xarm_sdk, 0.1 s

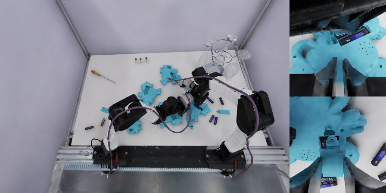R 294 -195 66, 13 12 -98, 80 -60 3, 28. L 271 -138 58, 45 -85 -29, -88 -47 2, 8. Camera -152 50 934, 48 8 -87, 4 -100 -6
right.set_servo_cartesian([293.8, -194.6, 66.0, 178.3, -9.9, 53.6])
right.set_gripper_position(272)
left.set_servo_cartesian([271.1, -138.2, 58.5, 176.6, -73.1, -58.5])
left.set_gripper_position(78)

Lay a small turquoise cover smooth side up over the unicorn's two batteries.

right.set_servo_cartesian([291.9, -196.3, 61.8, 178.2, -8.9, 53.9])
right.set_gripper_position(0)
left.set_servo_cartesian([273.3, -140.0, 68.1, 180.5, -75.3, -62.4])
left.set_gripper_position(74)
